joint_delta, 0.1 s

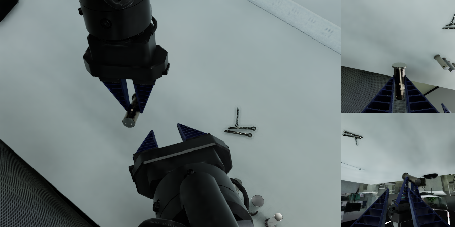R joints -13 -52 28 -134 -45 52 89, 345 -64 181, 44 55 -71, -81 59 -5, 38. L joints -78 37 -68 -77 96 77 8, 363 16 138, -17 -24 -95, 49 -86 13, 20. Camera 177 -207 717, 33 27 -91, 63 -78 0

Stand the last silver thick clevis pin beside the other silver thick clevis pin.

R525540510482553495525501 L507518513509519503470488
